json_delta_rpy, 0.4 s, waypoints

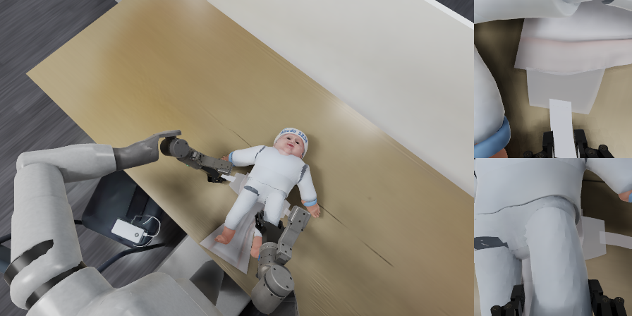R 337 -6 173, 51 30 -81, 23 -95 -20, 59. L 360 215 22, 25 -57 -79, -91 -40 0, 20. Camera 246 53 937, 21 18 -96, 67 -74 0

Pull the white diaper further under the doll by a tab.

{"right": {"position": {"x": 0.1, "y": -0.1, "z": 0.0}, "grip": 0.26}, "left": {"position": {"x": 7.0, "y": -4.4, "z": 0.1}, "rotation": {"roll": 0.0, "pitch": 0.0, "yaw": -0.2}, "grip": 0.00}}
